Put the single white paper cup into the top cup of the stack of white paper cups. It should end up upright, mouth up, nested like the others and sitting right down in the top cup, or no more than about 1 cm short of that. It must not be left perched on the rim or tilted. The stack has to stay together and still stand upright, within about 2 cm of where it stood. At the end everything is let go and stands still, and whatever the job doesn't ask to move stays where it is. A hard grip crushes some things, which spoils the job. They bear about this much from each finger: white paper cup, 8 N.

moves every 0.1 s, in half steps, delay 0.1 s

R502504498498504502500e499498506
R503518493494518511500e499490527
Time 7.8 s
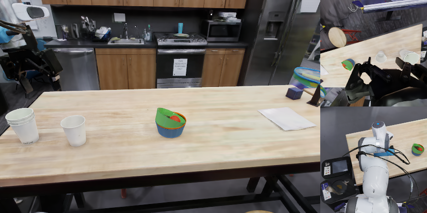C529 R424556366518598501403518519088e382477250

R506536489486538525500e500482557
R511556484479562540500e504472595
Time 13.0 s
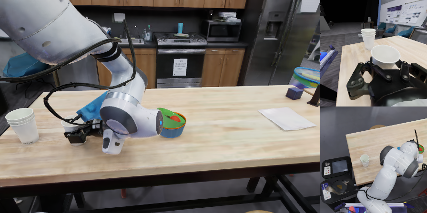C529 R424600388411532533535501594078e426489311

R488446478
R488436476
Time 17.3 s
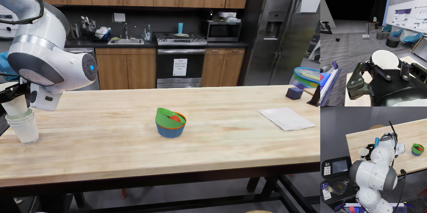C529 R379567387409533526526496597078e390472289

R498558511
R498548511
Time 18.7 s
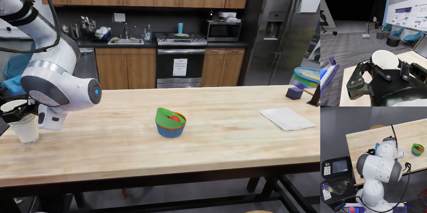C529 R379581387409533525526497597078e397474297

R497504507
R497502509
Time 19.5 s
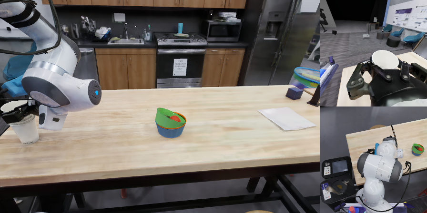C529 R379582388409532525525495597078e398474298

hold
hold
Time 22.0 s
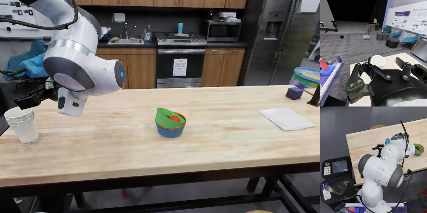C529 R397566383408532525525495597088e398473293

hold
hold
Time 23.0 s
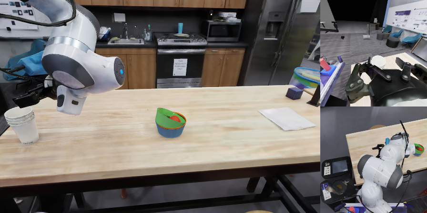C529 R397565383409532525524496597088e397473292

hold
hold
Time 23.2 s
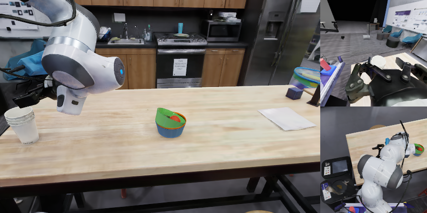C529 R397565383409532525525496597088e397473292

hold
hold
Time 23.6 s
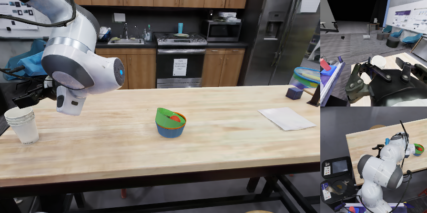C529 R397565383408532525525496597088e397473292

done
